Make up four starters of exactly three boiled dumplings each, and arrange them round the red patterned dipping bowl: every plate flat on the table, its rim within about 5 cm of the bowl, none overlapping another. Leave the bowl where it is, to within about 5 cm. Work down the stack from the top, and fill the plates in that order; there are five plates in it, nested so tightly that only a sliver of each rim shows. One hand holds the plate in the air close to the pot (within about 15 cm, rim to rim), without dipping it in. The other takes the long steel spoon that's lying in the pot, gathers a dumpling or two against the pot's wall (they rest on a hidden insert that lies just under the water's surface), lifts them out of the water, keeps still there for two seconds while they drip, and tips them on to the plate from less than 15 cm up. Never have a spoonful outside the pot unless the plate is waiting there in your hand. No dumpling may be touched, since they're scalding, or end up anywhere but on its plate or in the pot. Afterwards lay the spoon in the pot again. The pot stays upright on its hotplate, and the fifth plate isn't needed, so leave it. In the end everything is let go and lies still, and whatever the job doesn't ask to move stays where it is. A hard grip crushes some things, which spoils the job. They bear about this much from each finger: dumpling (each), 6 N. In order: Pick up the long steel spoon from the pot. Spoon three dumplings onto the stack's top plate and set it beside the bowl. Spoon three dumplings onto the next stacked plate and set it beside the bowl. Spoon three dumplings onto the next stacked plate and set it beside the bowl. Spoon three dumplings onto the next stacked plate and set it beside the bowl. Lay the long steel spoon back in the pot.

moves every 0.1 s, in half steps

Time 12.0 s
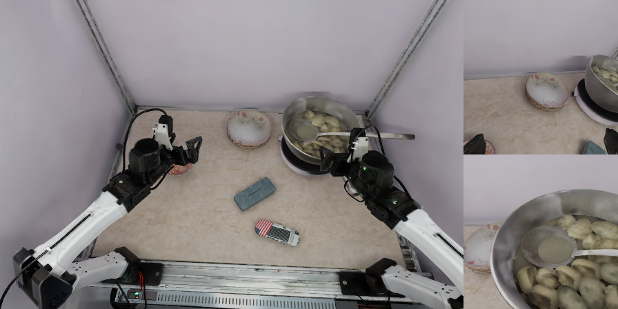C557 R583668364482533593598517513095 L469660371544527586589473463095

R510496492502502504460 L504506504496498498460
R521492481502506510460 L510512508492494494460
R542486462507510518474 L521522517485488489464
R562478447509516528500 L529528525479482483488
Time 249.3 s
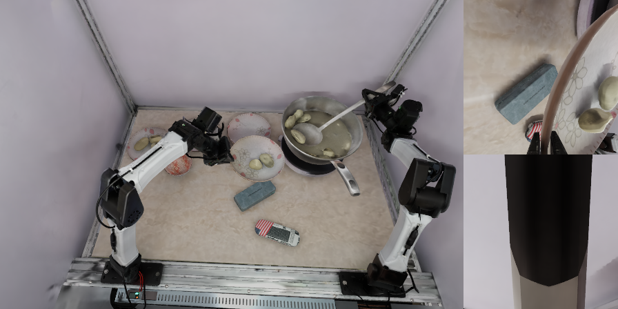C557 R628676434461498592530594515009 L503696371557582508581442513006

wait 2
R498486500
R496474500
R486450503498498498492
R476424503
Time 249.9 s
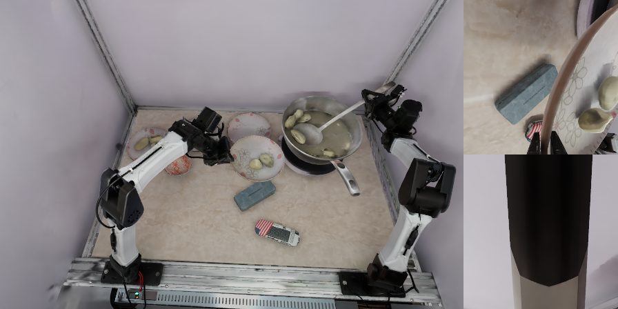C557 R628676435461500592530595513009 L503696371557582508581442513006

R448410504502494498492
R422404502506492498492
R414422500506490498492
R402440502504490496492
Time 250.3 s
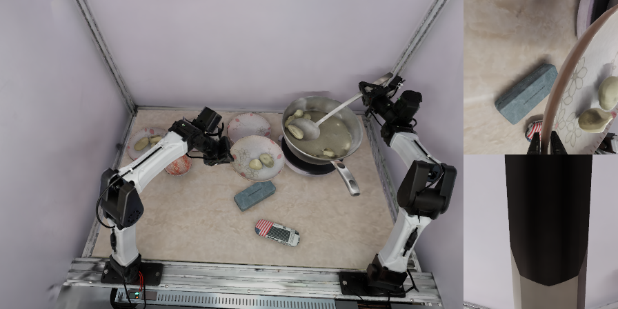C557 R620667435457499590529594515009 L503696371557582508581442513006

R404452502502490496492
R410454502504494496492
R406446500510494492492
R402438496514494489492
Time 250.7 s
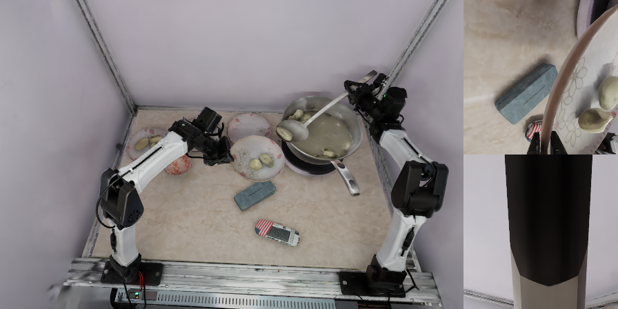C557 R606666436452501588529595515009 L503696371557582508581442513006

R400432495517494487492
R402430492519494485492
R401430490519494485492
R403430490521494485492
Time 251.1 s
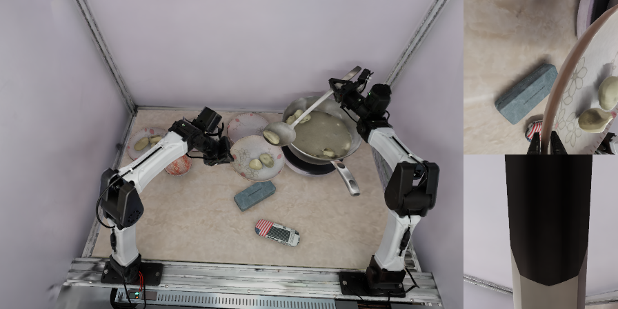C557 R591663435447499585532592521009 L503696371557582508581442513006

R432438491517496487492
R433432487521498487492
R435430483523498485492
R437430483525500485492
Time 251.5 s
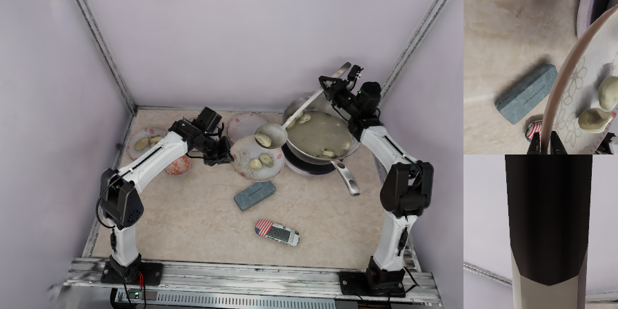C557 R581659434444497583535590527009 L503696371557582508581442513006

R442404467535500482492
R448384450545500480492
R459364432557502477492
R466356419565504477492
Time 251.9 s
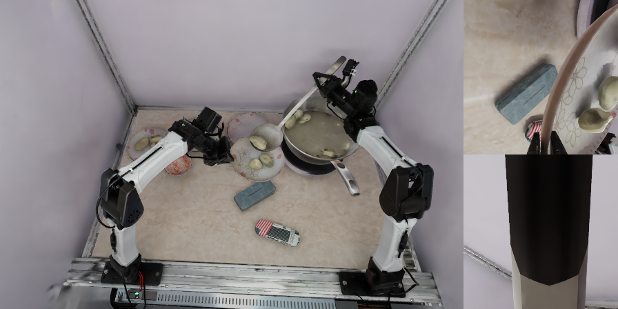C557 R574649429441490580541582540009 L503696371557582508581442513006

R464368412565504477492
R460384412565504477492
R458406414561504477492
R460420414559506477492
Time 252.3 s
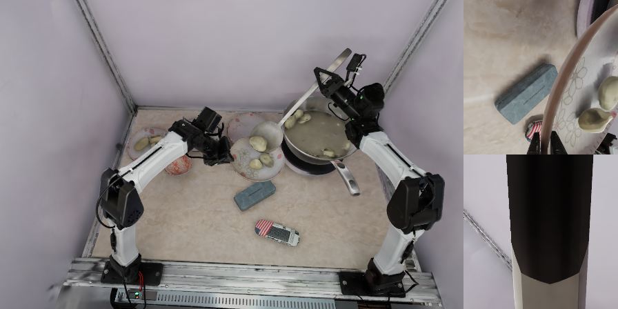C557 R569635416438475575548564560009 L503696371557582508581442513006

R469434431547506482492
R469436427547506484492
R468436423549506484492
R471446427543506486492
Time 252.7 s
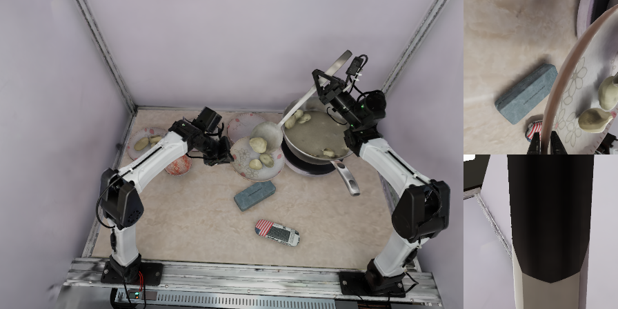C557 R564630407436467569552548571009 L503696371557582508581442513006

R466446421545506486492
R464446416545506484492
R466452419543506484492
R464454414545506484492
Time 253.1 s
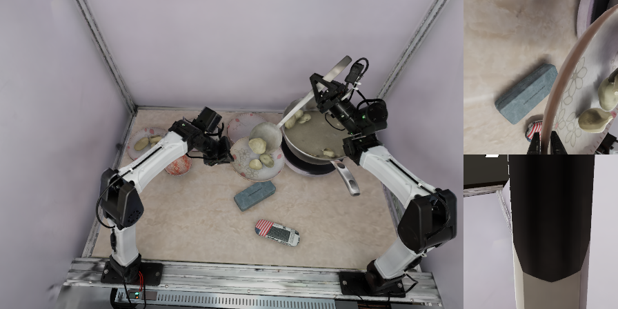C557 R560624395433460563554532578009 L503696371557582508581442513006

R462458412547506484492
R462466418543506484492
R460466414545506484492
R462464412547506484492
